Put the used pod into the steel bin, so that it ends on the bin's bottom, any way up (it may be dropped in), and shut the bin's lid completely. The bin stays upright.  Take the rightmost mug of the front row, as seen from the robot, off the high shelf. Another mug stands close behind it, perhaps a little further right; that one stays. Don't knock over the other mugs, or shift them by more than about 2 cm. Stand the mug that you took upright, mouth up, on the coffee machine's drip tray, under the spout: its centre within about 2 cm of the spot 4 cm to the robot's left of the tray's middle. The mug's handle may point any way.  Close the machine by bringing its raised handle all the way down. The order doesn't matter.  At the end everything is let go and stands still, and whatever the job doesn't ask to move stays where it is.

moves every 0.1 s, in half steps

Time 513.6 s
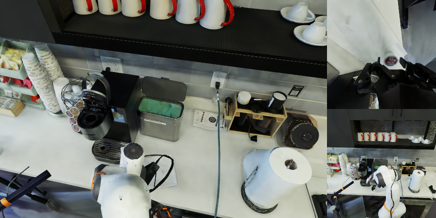C549 R460745352483598511447500415072e488606259

R494528500
R492520501
R494510502
R494504502
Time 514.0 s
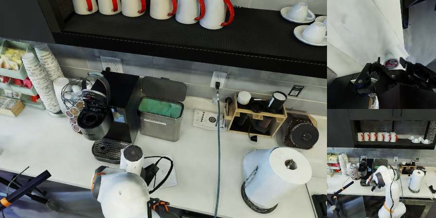C549 R460748352483598511447500415072e487607261

R496500502500498502460
R496500502500498502460
R496500500500500502460
R498500500500500500460
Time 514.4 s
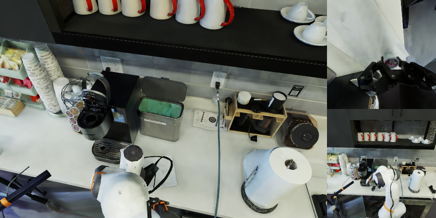C549 R459748353482598511447500415051e487607262

R500500500500500500460
R502502498498500500460
R502502498498500500460
R502502498498500500460
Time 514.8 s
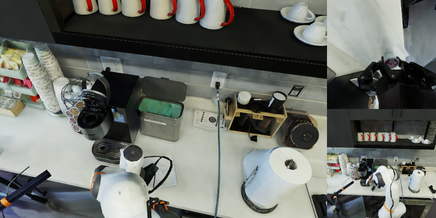C549 R459748353482598511448500415050e487607262

hold
hold
hold
hold
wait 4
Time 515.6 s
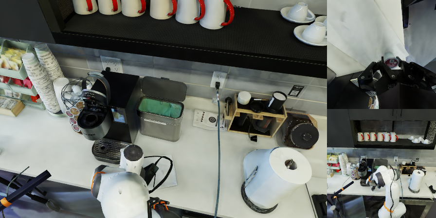C549 R459748353482598511447500415050e487607262

hold
R504476496
R506452494
R525412490506504504490
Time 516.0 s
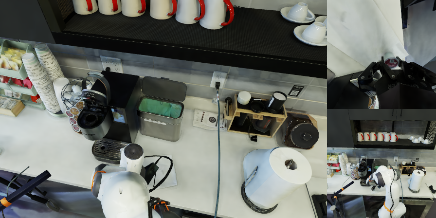C549 R459747353482598509448498415050e488606260

R543374487513510509490
R565348487523516516490
R578336480526520522490
R580346502532522528490
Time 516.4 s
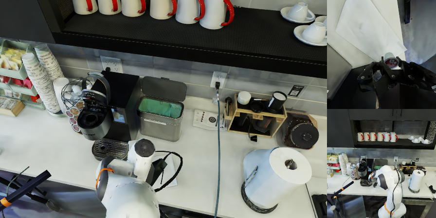C549 R468729355476595520441502419050e492602248

R580360526534522531490
R574380558534524531490
R570398579534524531490
R567406599534524531490
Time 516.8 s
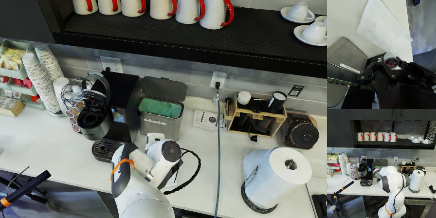C549 R480712364466586538431505428050e496600238

R566410613534522531490
R565412623534522529490
R563414627534522529490
R564416631532524528490
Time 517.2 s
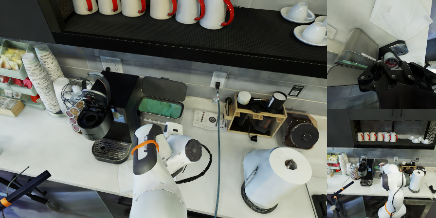C549 R489700378460574554423505436050e497600241

R566418631532524528490
R566424633530524528490
R568430637530522526490
R558456641525518520490
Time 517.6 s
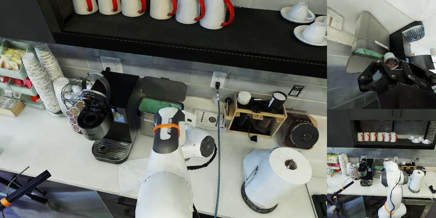C549 R499687398457557570415501447050e498603252

R547478646519514513490
R533506649512508507490
R521524650506506502490
R516528632
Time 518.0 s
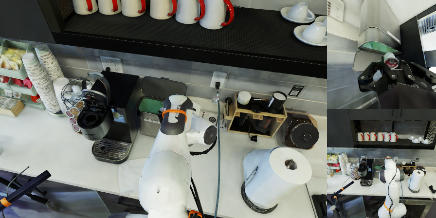C549 R503688416457551574414500450050e497609266

R514524613
R510510577502506504490
R508496549504506504490
R508488527504506504490
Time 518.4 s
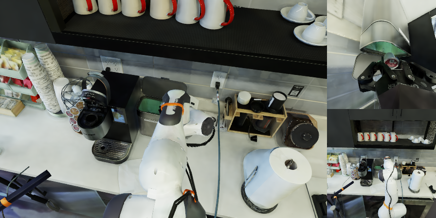C549 R504692426458552574414501450050e497615276

R507482515502506504490
R505482508502504504490
R504484506502504504490
R504488502
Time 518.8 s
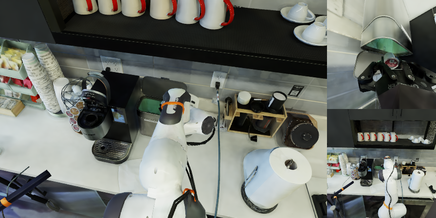C549 R505690428458551575413501451050e497615277

R502494500
hold
hold
hold
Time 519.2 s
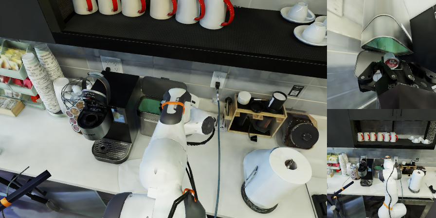C549 R505690428458550576413500451050e497615277

R500498498500500500523
R500500498500500500523
R500500498500500500523
R498500498500500500516
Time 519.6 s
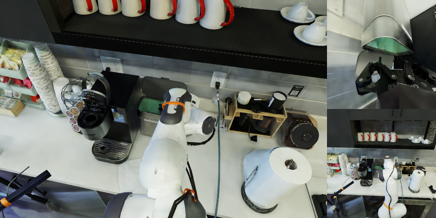C549 R505690428458550576413500452065e497615277

R498500498500500500507
hold
hold
hold
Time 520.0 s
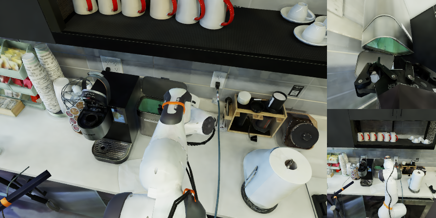C549 R505690428458550576413500452072e497615277

hold
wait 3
R532490500502500500482
R564482503504500502482
R604468508508498505460
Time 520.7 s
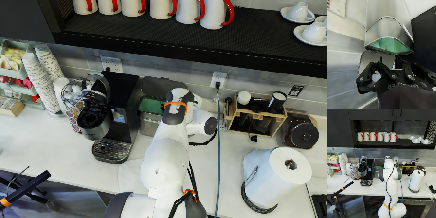C549 R507689428458550576412500452060e497615277

R633460512510496505468
R647458523512496505460
R650464535510494503463
R627480566508494499468
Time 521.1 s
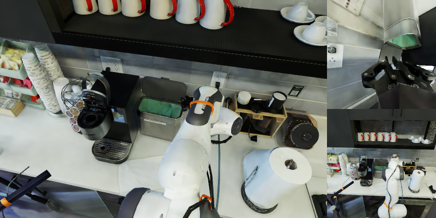C549 R530680428456542579412498452019e505618278

R607492592504494496477
R574506616500496496486
R549514628496496496495
R511522619494496496500
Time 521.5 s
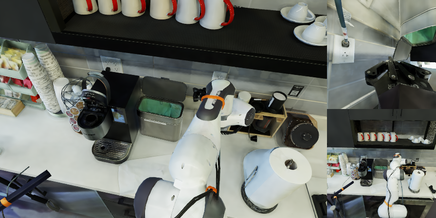C549 R541676441455540580412499452000e510627288

R484524605494496496500
R465522588494496496500
R456518575496498496500
R461506541
